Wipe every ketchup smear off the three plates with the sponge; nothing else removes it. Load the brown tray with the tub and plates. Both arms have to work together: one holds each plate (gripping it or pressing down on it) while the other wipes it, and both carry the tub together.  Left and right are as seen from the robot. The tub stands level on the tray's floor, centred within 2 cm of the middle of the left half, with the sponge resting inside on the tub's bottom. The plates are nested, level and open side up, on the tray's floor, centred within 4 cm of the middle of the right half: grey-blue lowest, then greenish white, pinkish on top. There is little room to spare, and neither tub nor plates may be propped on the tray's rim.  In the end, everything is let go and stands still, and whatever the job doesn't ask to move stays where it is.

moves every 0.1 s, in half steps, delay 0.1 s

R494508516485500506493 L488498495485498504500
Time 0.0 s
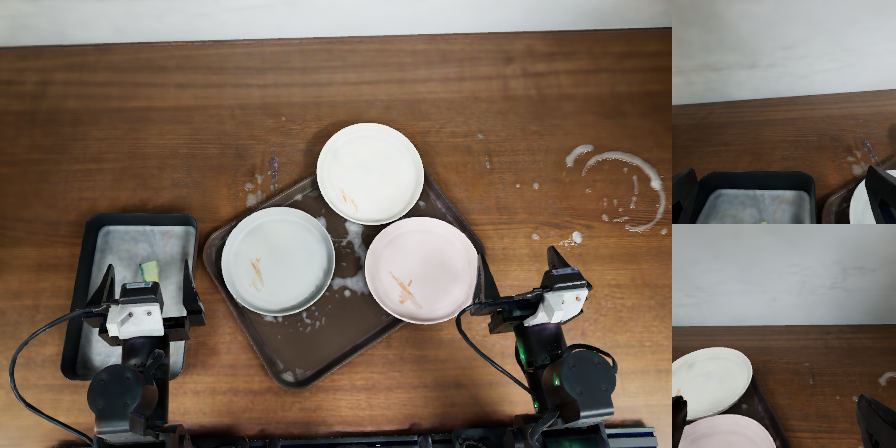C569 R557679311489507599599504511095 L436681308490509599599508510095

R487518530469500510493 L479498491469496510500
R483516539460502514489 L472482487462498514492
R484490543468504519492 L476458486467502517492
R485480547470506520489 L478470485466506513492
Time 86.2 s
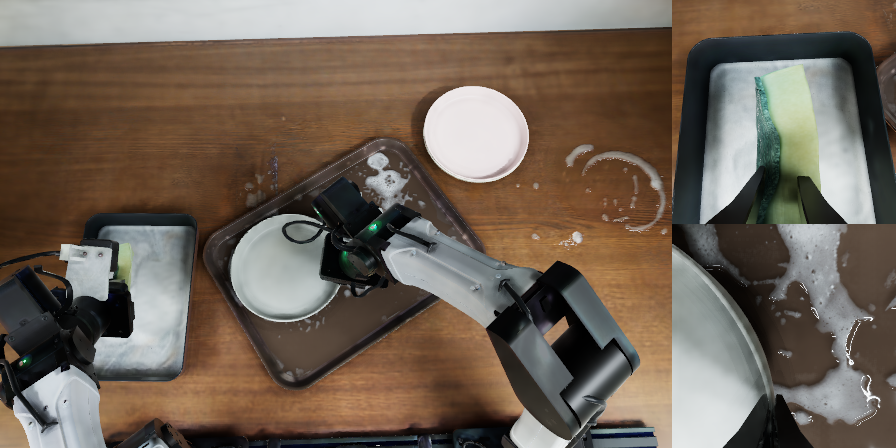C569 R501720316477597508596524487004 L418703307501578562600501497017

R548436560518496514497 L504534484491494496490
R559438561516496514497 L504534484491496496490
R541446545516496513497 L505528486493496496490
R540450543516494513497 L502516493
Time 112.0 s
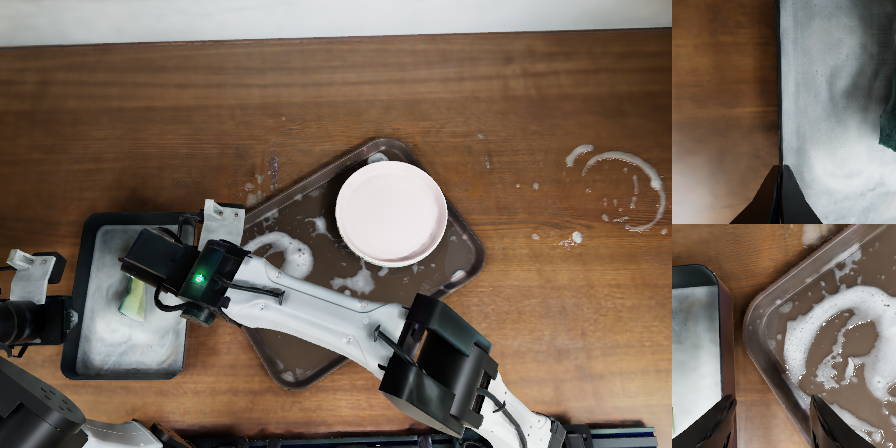C569 R453703314486590542599516498042 L396719297518596523598482500003

R439520505514500497500
R461530510511502495500
R477530514508502498500
R486528518506502500500
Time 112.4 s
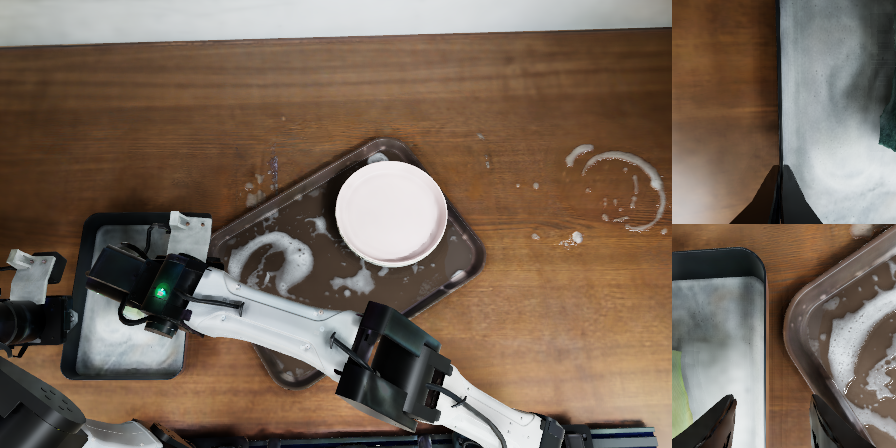C569 R443709314488588546599514500042 L396719297518596523598482500003

R486524518506502500500
R493516514506502499500
R495516514
R493510514506502500500
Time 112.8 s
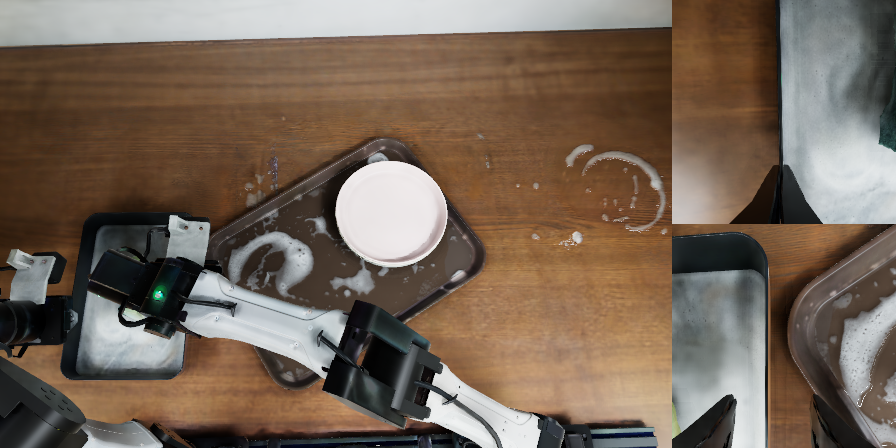C569 R442715315488588546599513500042 L396719297518596523598482500003

R494510516507502502500
R496514516
R501514510
R506524509502502493500
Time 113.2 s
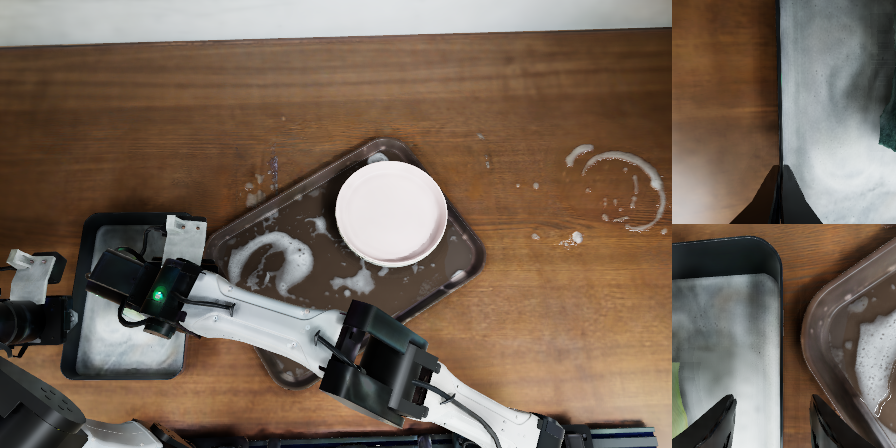C569 R439715316485587547599516500042 L396719297518596523598482500003

R504528509502502493500
R504520509
R502508510
R501496510
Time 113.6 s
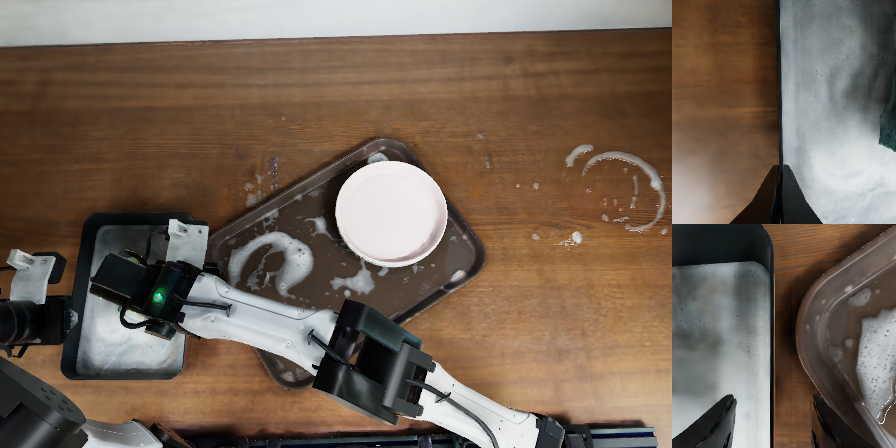C569 R440719315488588546599514500042 L396719297518596523598482500003

R501494510
R501494512
R501494510
R501494510
R498496509
R498496507
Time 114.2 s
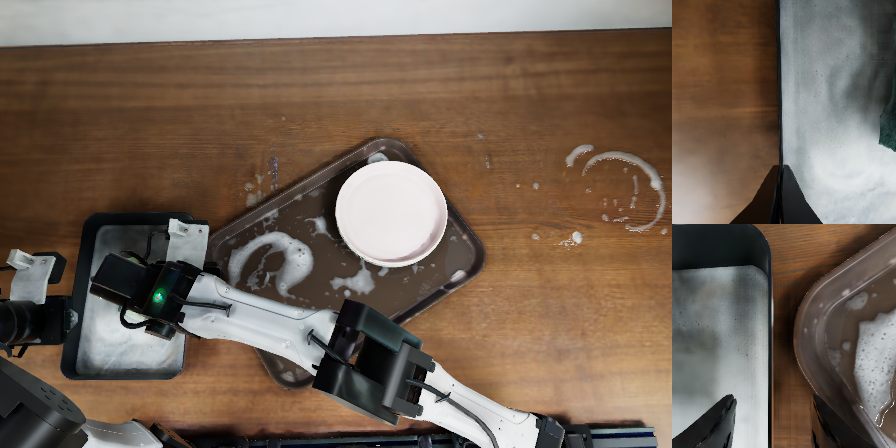C569 R440719316488587548599513500042 L396719297518596523598482500003

R499498504
hold
hold
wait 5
R502502500500498500481
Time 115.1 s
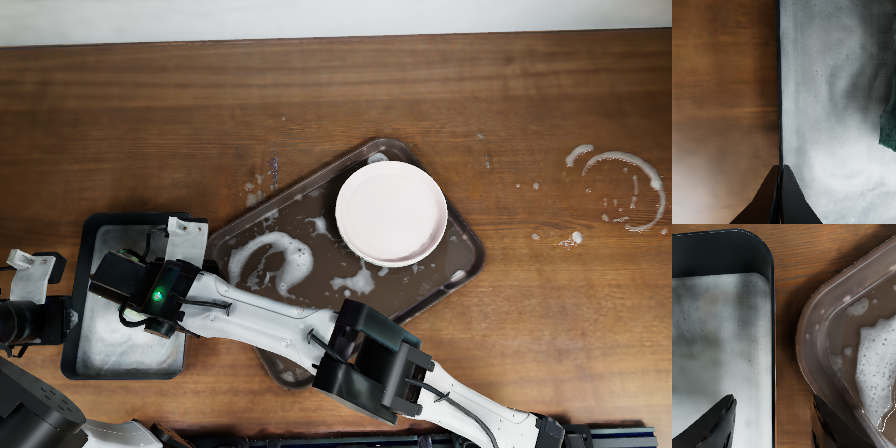C569 R440718317488587548599514499042 L396719297518596523598482500003

R502504501500498500481
R504504501500498500467
R508506498498500499476
R507506496498500499494
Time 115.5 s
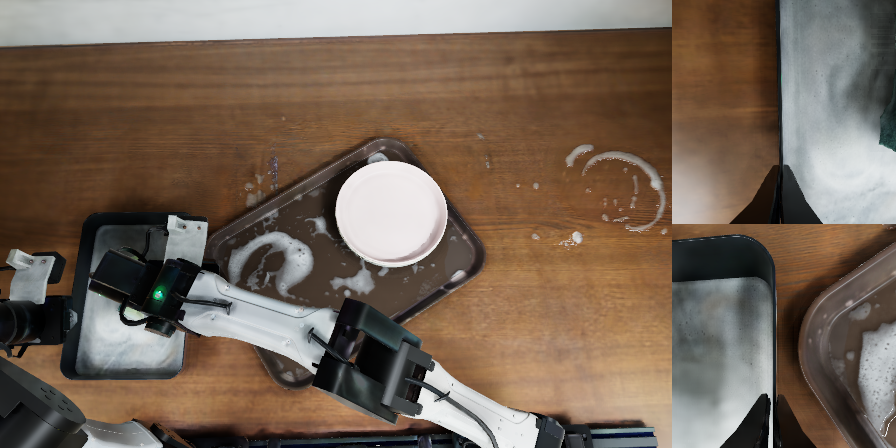C569 R440718318488586549599514500004 L395719297517596523598482501003

R504506493
R504506493
R505506495
R507506494
R505506495
R505494495 L502488500
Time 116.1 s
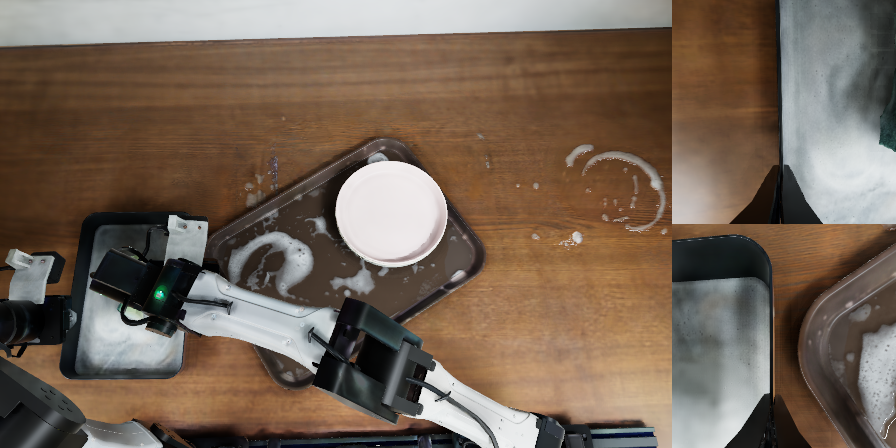C569 R440718318487586549599515500002 L395719297517596523598482501003

R505482495 L502476500
R505454495 L500450500
R501428498 L499426502
R515414511504496501498 L516412506507496504498
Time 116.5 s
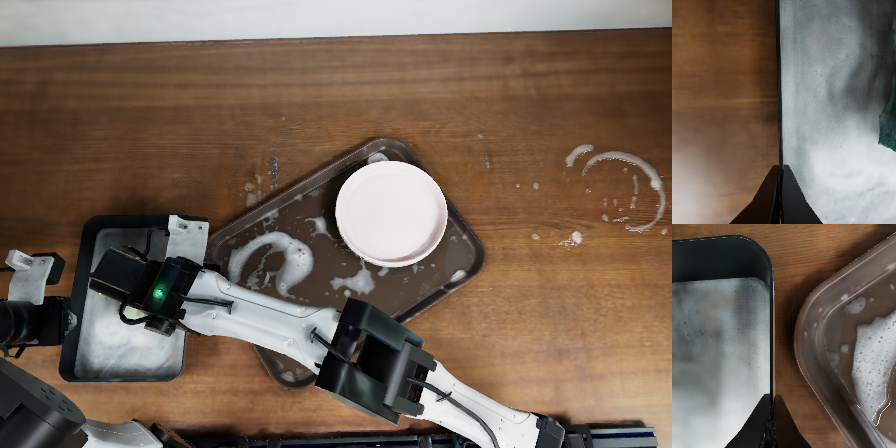C569 R440716316488588546599514500002 L396717295519596519598480501003

R530408521509492504498 L534406510512492507498
R554430525508484500498 L562430509511486503498
R568454530506480499498 L579456509509480502498
R576476530503476495498 L593480499506476499498
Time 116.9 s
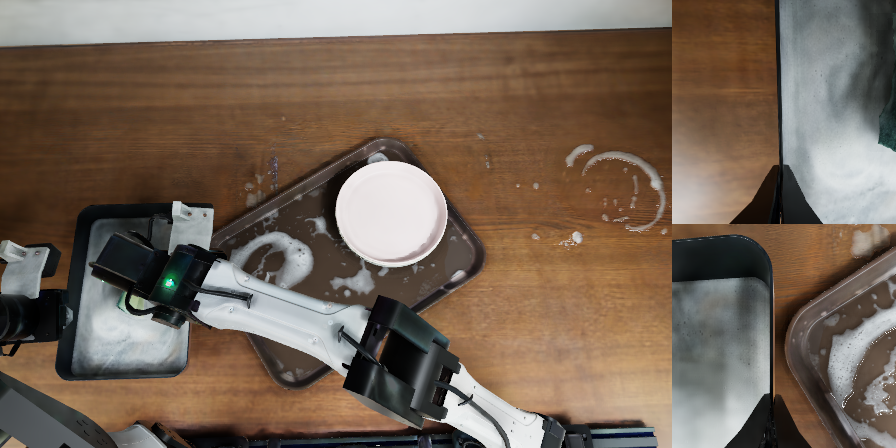C569 R445706318484587547599517503002 L401705295515596522599484504003

R556488519500480494498 L570494492503480495498
R553490520503480495498 L566494493503480497498
R557490521503480495498 L575494495503480497498
R570488523503476495498 L591492493505476497498
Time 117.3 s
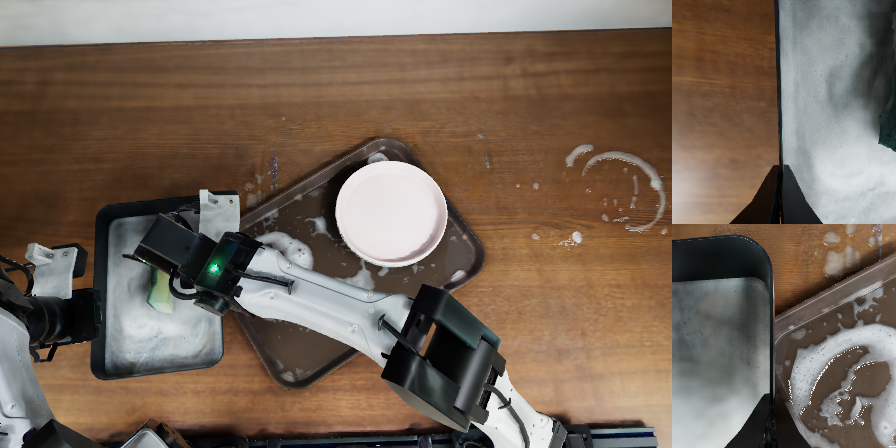C569 R454705320479587544598517512002 L413704294512597522598484513003

R551484522505480495498 L567492497505480497498
R549486521505480495498 L567494495505480497498
R554492519503480495498 L575496495503480497498
R565490520503476495498 L589494494503476497498
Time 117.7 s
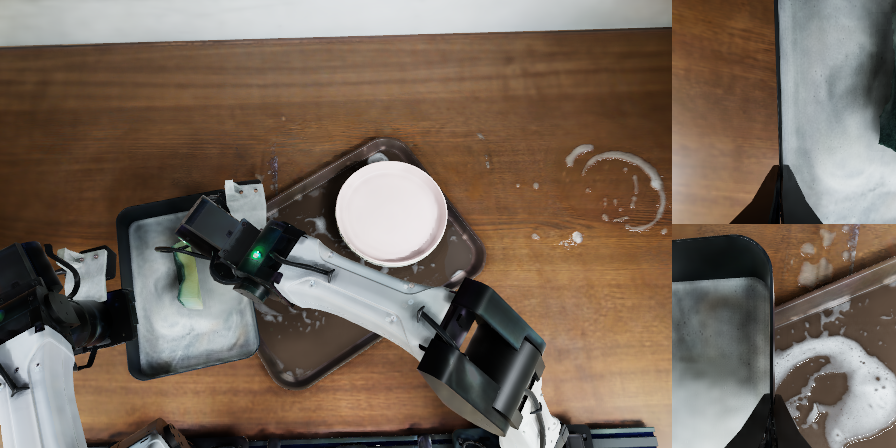C569 R464704323475587542596517521002 L425703293510597524596484523003

R548486519505480497498 L565492498506480499498
R544488518505480497498 L565494496506480499498
R548492517503478497498 L570496492504478499498
R558490518503476497498 L585496493504476499498
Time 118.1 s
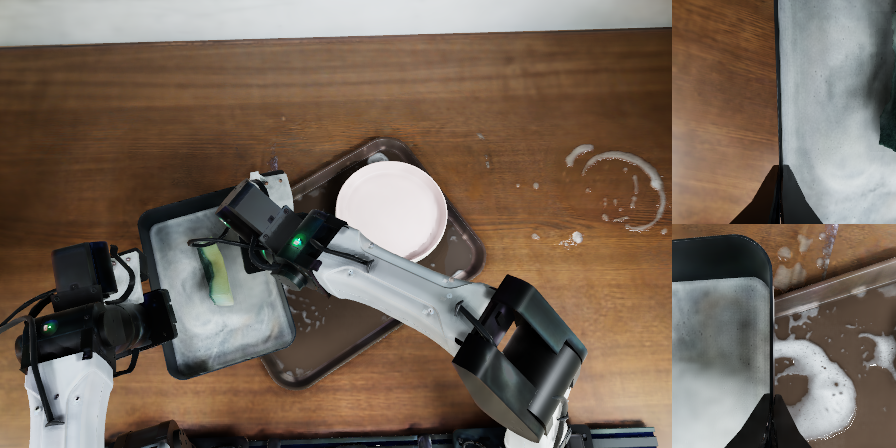C569 R473704325472588539594517530002 L437703292507597525594485531003

R541486516506480499498 L563494496506480499498
R539486517506480499498 L561494497506480499498
R544486518506480499498 L567494497506478500498
R554484519506478499498 L582492498506476500498
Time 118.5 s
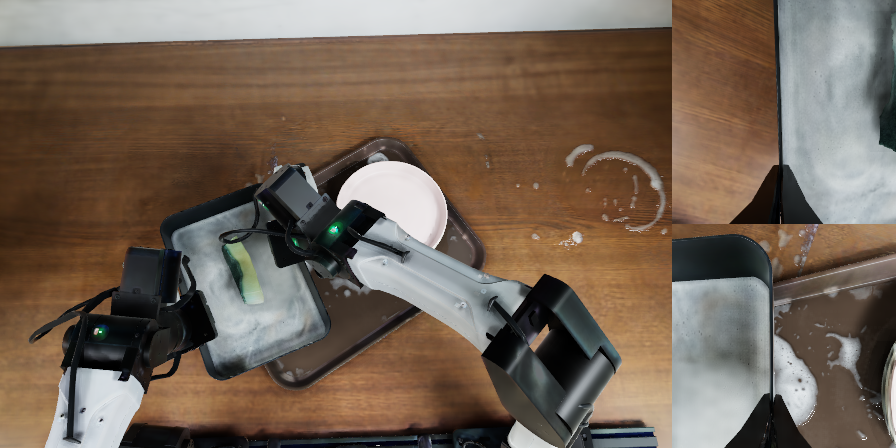C569 R481704327468588535591517539002 L449702290505597524590485540003

R540482519506482500498 L560492501507480502498
R537488524509482502498 L558496508509482504498
R538486527511482503498 L559498514512482505498
R545486530511484503498 L565500519512482505498
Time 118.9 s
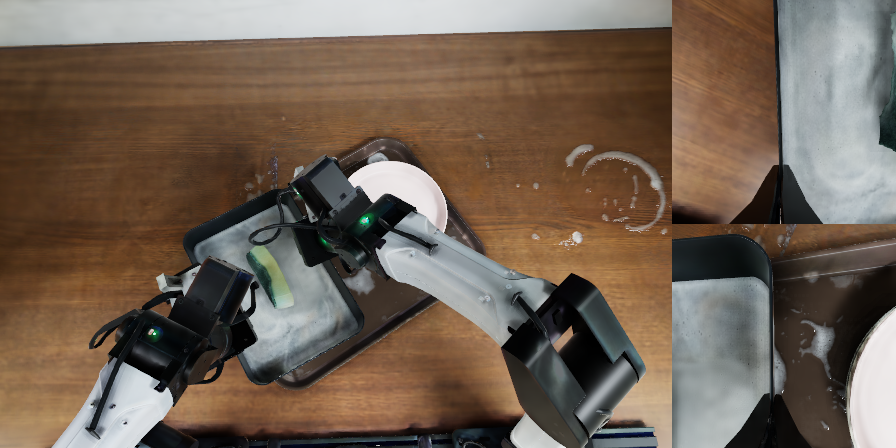C569 R490707327466589529586517547002 L461704287503597522586486550003

R525478527511488503498 L542492518514488505498
R508488525513492503498 L518504520514492505498
R498496523514496505498 L502514522514496507498
R501506520513498503498 L501524520514498505498
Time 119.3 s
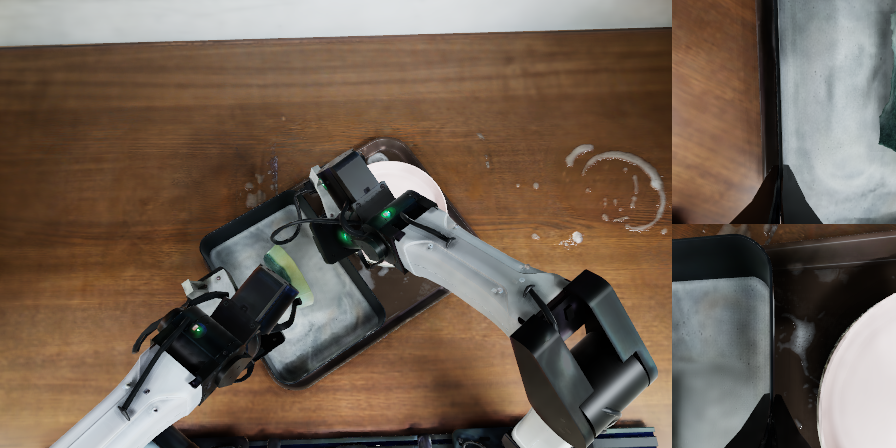C569 R494709329463589528583518552002 L468706287501597523583486554003

R501512512508498500498 L500526515509498504498
R497506511508498498498 L497518511507498504498
R495506512506498499498 L496516509507498504498
R492510510506498499498 L496520507507498504498
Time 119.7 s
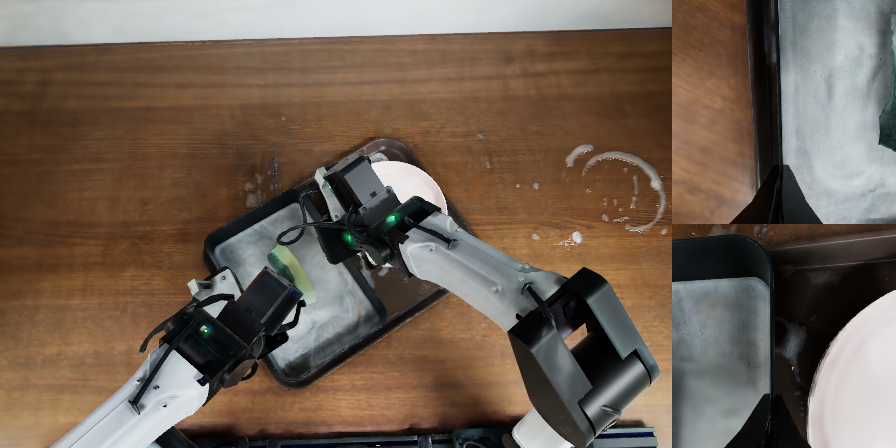C569 R495711330462588530584518552002 L468710289501597525583485553003

R492514508506498499498 L494522508505498505498
R490514509 L494522508505498505498
R490514509 L494522508505498505498
R492510510 L494520508505498505498
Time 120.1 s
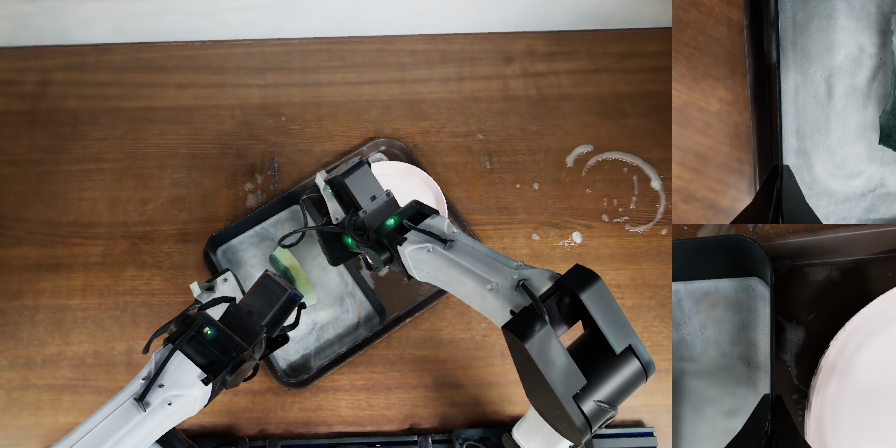C569 R495714330463588530584518552002 L469713289501597526583485553003

R492504510 L494514508505498505498
R492498510 L494508508505496505498
R490496511 L494506508505496505498
R490496511 L494506508505498505498
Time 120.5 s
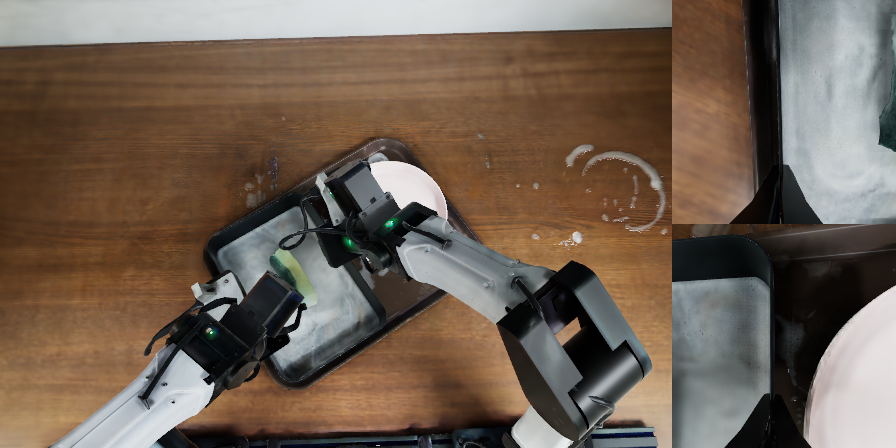C569 R496715330463588530584518552002 L469714289502597525583485553003

R493496512 L493504506505498505498
R494494510 L493502506505498505498
R496494509 L493500504505498503498
R496494507 L493500504
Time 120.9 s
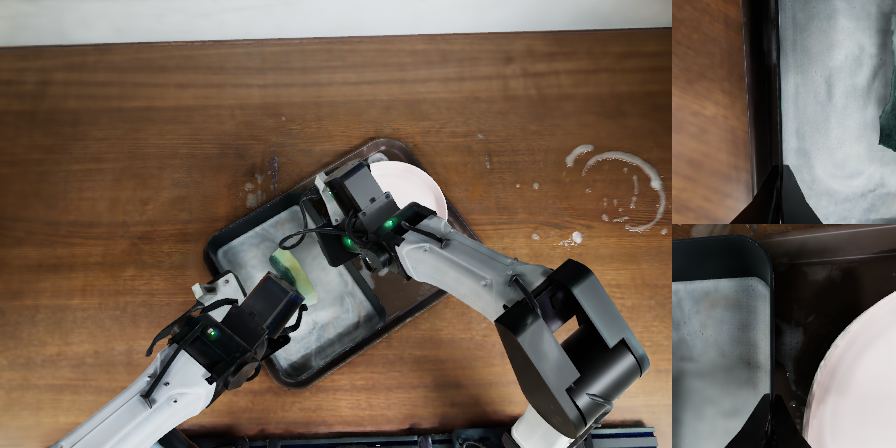C569 R495716330463587531583517553002 L469715289501596526583484554003

R496494507 L495498503
R497494505 L495498503
R499494504 L494498501
R499496504 L496498501
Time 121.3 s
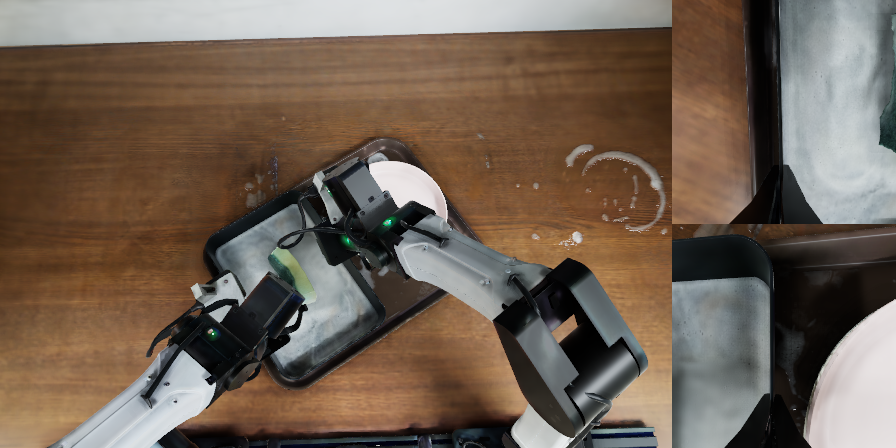C569 R495715331462587531583517553002 L468715289501596527582484554003

hold
hold
hold
hold
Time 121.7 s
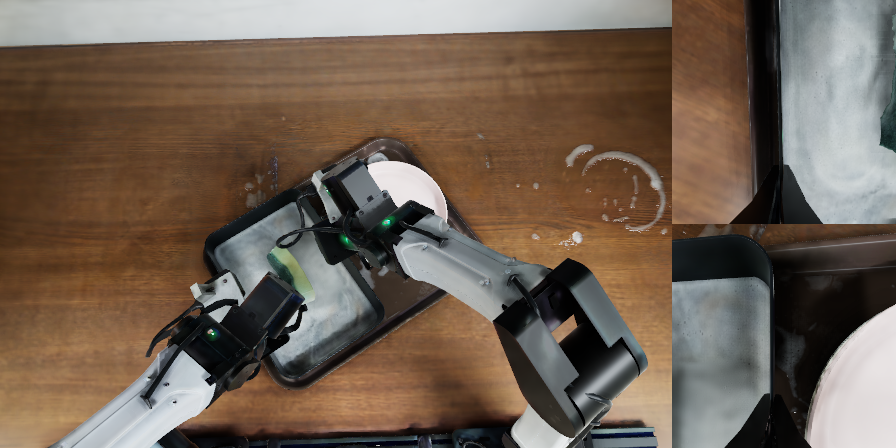C569 R494715331462587532583516554002 L468715290500596528582484554003

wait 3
R504502499
R504502499
R502510501 L498510500498502500498
R502518501 L497518503498504500498
R502524501 L497522503
R502524500 L499522502
R503522497 L500520502
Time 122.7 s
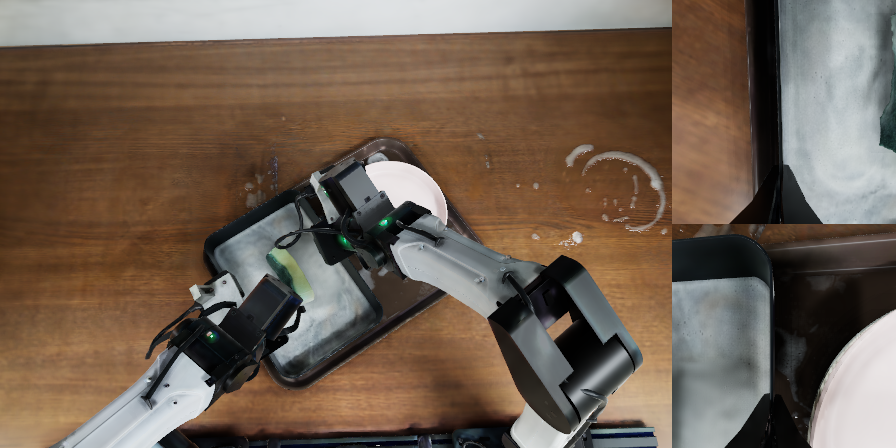C569 R494716332463587532583516554002 L468716290500596529582483554003

R505522495 L500518500
R504518493498502500517 L500514498496504501498
R506514492498502500517 L501510498496504501498
R506514490496502501512 L501510498496504501498
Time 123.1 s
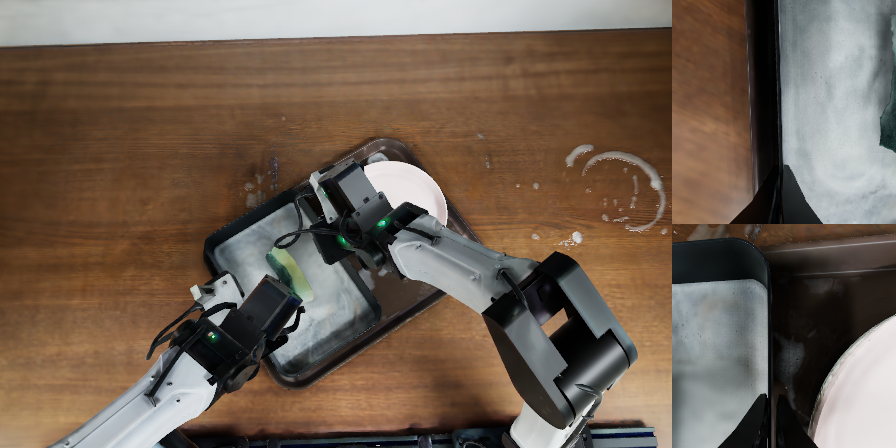C569 R494717333464587534584515553012 L467718291499595530583484554003

R500514484495498503500 L503510497
R500514484495496503500 L503510497
R499514482494494501500 L503508495493500498498
R498508484494494501500 L500508494493500498498
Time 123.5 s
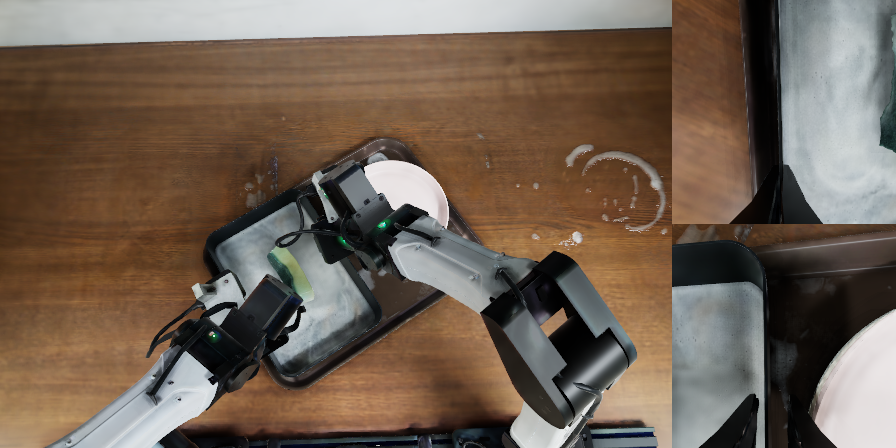C569 R494718333464587535585514551018 L467718291499595531584484552003

R499506488496496501500 L502506493493500498498
R494494493 L502506493
R491482498 L502504493
R488458503 L503504495
